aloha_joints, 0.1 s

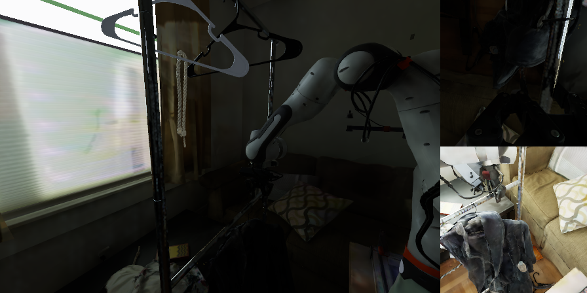R joints 2 19 -19 -125 10 142 62, 532 -170 406, -2 0 -100, 100 6 -2, 43. Camera 198 589 824, 59 -79 -19, -80 -60 0
[0.029, 0.338, -0.333, -2.178, 0.171, 2.475, 1.074, 0.50]

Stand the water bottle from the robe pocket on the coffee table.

[0.027, 0.200, -0.352, -2.254, 0.091, 2.424, 0.985, 0.55]
